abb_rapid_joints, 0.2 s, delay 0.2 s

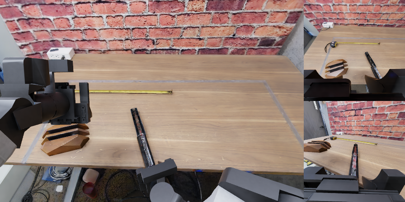R joints 59 113 29 69 38 9, 290 43 13, 92 34 -21, 35 -94 1, 59. L joints 1 72 72 -40 1 -1, 343 252 228, 76 -1 -65, 1 -100 3, 74. Camera 26 22 624, 69 3 -72, 3 -100 -2
T_ROB_R: MoveAbsJ [59.2,113.4,28.8,68.9,37.6,9.2], vmax, fine, tool0;
T_ROB_R: g_MoveTo 59.4;
T_ROB_L: MoveAbsJ [0.6,72.3,71.7,-39.6,0.9,-1.0], vmax, fine, tool0;
T_ROB_L: g_MoveTo 73.7;

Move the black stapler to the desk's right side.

T_ROB_R: MoveAbsJ [57.8,116.2,32.6,68.3,37.4,9.6], vmax, fine, tool0;
T_ROB_R: g_MoveTo 61.5;
